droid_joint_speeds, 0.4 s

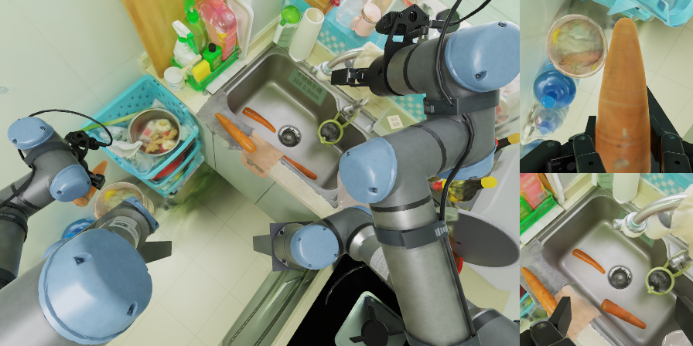R joints -72 -53 -112 -77 82 15, 370 -361 1271, 49 2 -87, 1 -100 -2, 88. L joints -53 -71 -152 -53 97 53, 233 358 876, -15 3 -99, -29 -96 2, 45. Camera 34 -57 1748, 25 -15 -96, -6 -99 14

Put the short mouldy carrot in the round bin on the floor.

[0.00, 0.00, 0.00, 0.00, 0.00, 0.00, 0.00, 0.64, -0.74, 0.10, 0.14, -0.43, 0.04, 0.95]
